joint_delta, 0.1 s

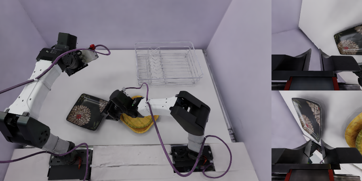R joints 60 109 64 0 -5 84, 200 143 72, 27 66 -71, -26 -66 -71, 38. L joints -12 89 91 -58 -12 51, 378 294 258, 59 9 -80, -67 -49 -56, 31. Camera -123 2 852, 52 -3 -85, -3 -100 2

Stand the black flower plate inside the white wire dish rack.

R500550499556501499501 L500500500500500500501
